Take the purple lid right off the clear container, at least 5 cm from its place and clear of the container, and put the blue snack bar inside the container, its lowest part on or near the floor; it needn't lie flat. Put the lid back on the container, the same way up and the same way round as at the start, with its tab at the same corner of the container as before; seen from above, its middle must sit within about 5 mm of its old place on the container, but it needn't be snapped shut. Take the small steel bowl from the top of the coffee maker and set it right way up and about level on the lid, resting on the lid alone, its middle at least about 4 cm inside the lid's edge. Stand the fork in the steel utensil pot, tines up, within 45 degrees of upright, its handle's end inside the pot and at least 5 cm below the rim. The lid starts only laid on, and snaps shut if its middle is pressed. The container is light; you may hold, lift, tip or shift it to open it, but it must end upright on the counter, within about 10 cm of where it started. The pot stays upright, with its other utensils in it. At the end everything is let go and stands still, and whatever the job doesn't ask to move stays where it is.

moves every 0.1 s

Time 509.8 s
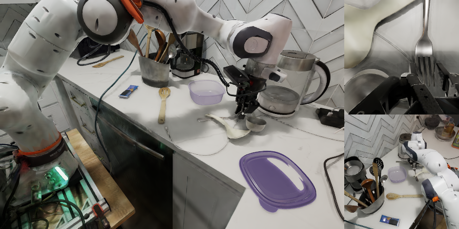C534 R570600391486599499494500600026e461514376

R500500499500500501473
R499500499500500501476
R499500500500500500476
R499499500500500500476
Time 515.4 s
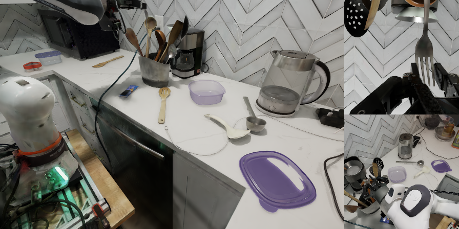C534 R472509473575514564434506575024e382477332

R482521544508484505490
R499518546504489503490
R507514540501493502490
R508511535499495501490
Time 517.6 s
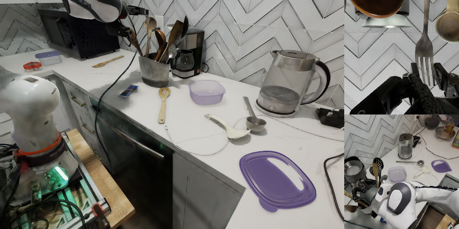C534 R472516488566514574426500567024e394473342

R500533498
R500544499
R500537501
R500539503
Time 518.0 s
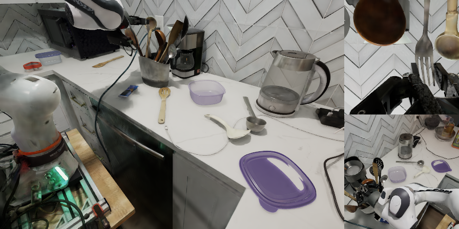C534 R472526487565516574425500566024e395473343

R501540504
R502530503
R503532503500502502490
R504532503498502503490
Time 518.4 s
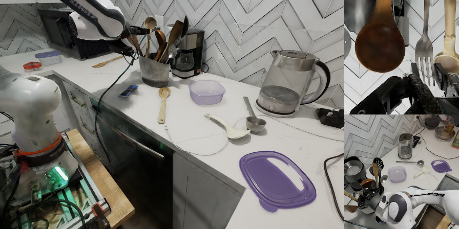C534 R472536487565517574425500566024e397473346

R504524503498501503490
R504526503497501504490e511500512
R503525503496501505490e512500512
R503523504496501505490
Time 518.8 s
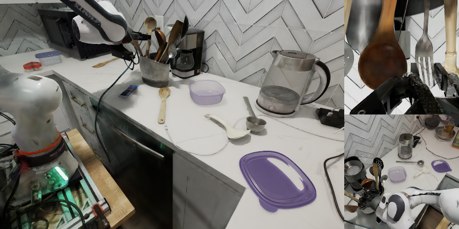C534 R473542487565522573425499567024e399473349

R503521504496501504490
R503518504497501503490
R504517504497501502490
R505515504497501502490
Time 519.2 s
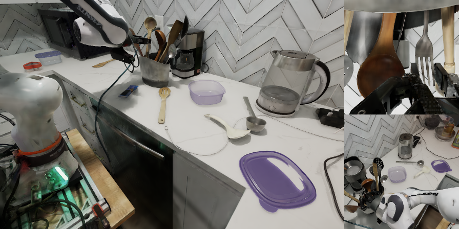C534 R473548487564526573425499566024e401473351

R505514503498502502490
R506514503498502502490
R506514503498502502490
R506512503e508501509
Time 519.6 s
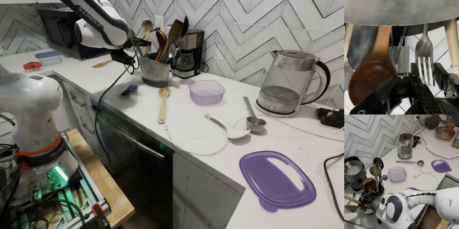C534 R473551487564528572425500566024e401473352

R506510503e508501507
R505506503
R505503503
R504501503
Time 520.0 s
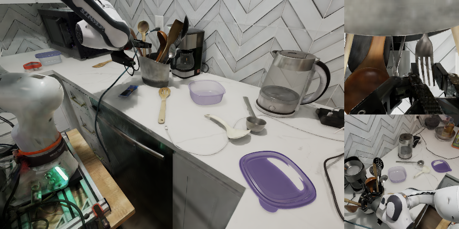C534 R473553487563529572425499566024e403473353

R504501504
R504501503
R504500503
R503500502
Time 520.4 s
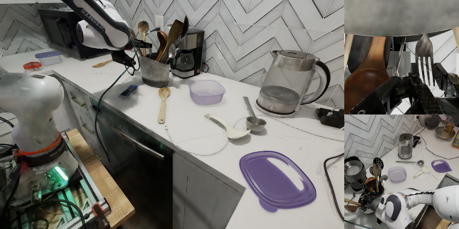C534 R474553488564529571426499567024e403473354

R502499501
hold
hold
hold
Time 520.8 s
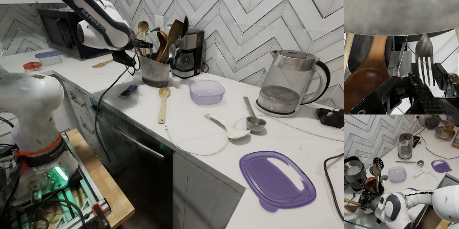C534 R475553488564529571426500567024e403473354

hold
hold
R499500499501500500514
R499500499501500501512
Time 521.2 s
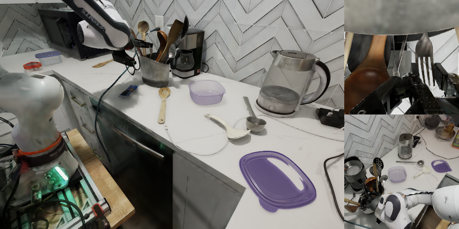C534 R475553488565529571426500567028e403473354

R499500499501500501512
R499501499501500501505
hold
hold
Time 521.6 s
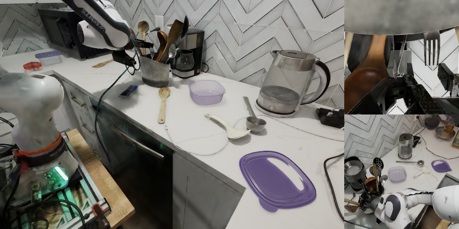C534 R475553488565529571426500568036e403473354

hold
hold
hold
hold
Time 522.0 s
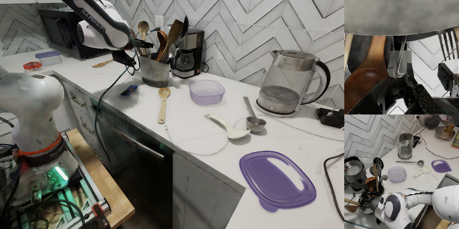C534 R475553488565529571426499568036e403473354

hold
R493496492
R486490485
R473480471
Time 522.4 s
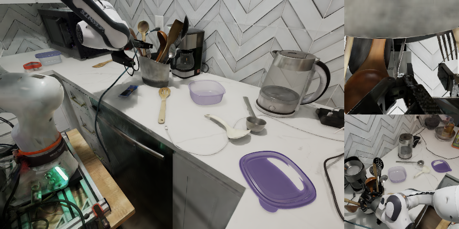C534 R473553487564529571426498568036e402473352

R461471459
R454468458496503504500
R461472464495504505500
R461476470493506509500
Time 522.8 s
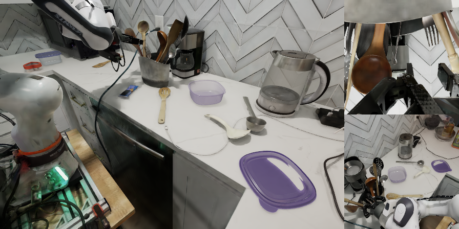C534 R462546479565534568429495571036e398475337

R467482478493505510500
R463488483489506514500
R459491487486507517500
R458498484483507519500
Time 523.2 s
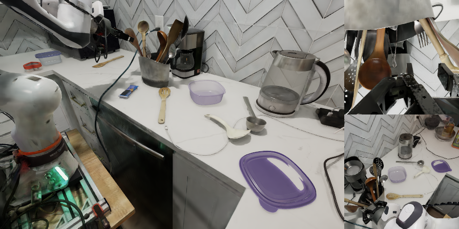C534 R452543475564549559436492577036e393477329

R458505480481507519500e504508478
R460518471477504520500
R463529465475501521500
R478539460472495521530
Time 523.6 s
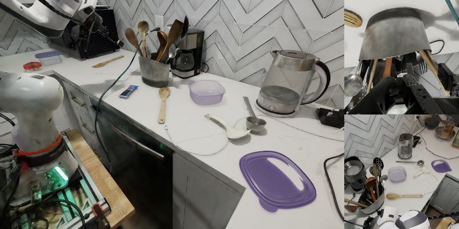C534 R441549467555573541443497582038e396479325

R492546457471490522530
R509555455469481523527
R520561455467473525518
R519559466470467524510
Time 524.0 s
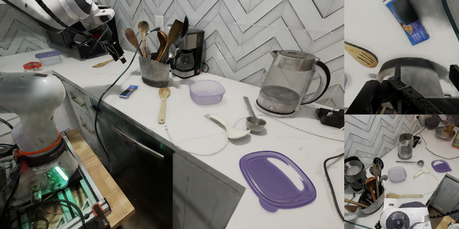C534 R443567452530594519430508571066e406480324

R515554478474463523500e530494532
R509542494480465518500e522490542
R508532505484468514500
R508521511489476509500
